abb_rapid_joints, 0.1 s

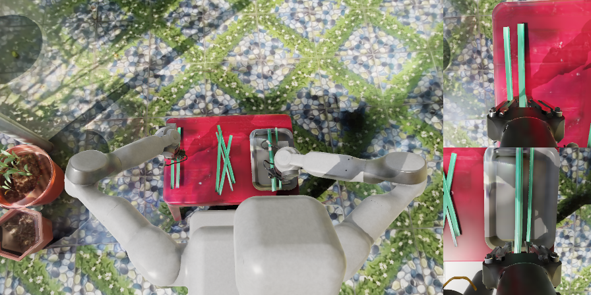R joints 13 40 -83 112 144 -20 60, 320 -171 88, -1 0 -100, 4 -100 0, 28. L joints -16 -44 91 -86 -139 32 -39, 424 267 30, 0 0 -100, 0 -100 0, 14. Camera 47 56 1433, 29 0 -96, -2 -100 -1
T_ROB_R: MoveAbsJ [12.9,40.2,-83.2,111.9,143.8,-19.8,60.2], vmax, fine, tool0;
T_ROB_R: g_MoveTo 28.4;
T_ROB_L: MoveAbsJ [-16.5,-43.9,90.5,-86.3,-138.7,32.3,-39.5], vmax, fine, tool0;
T_ROB_L: g_MoveTo 13.5;

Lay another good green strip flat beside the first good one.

T_ROB_R: g_MoveTo 28.2;
T_ROB_L: MoveAbsJ [-16.0,-44.2,91.2,-85.5,-138.2,31.3,-38.5], vmax, fine, tool0;
T_ROB_L: g_MoveTo 6.4;
